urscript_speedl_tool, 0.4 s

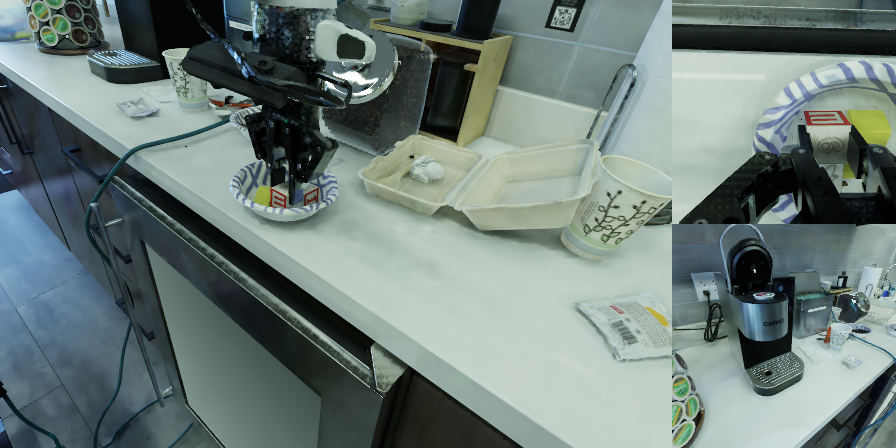R -46 261 447, -3 100 -3, -78 0 63, 29. Camera 302, 4 57 82, 100 -7 0

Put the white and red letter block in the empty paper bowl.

speedl(in_tool([-0.001, 0.000, 0.013, -0.01, 0.00, 0.00]), a=5)
rq_move(255)
